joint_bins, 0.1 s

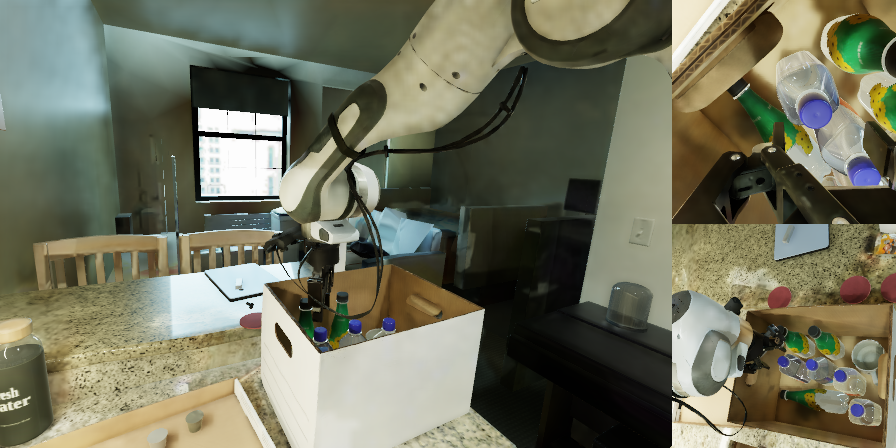R joints 48 24 -33 -113 18 132 136, 579 176 225, 0 -1 -100, 76 -64 0, 60. Camera -7 479 549, 86 -48 -19, -48 -87 4

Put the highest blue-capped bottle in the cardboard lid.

127 131 130 128 131 131 126 173
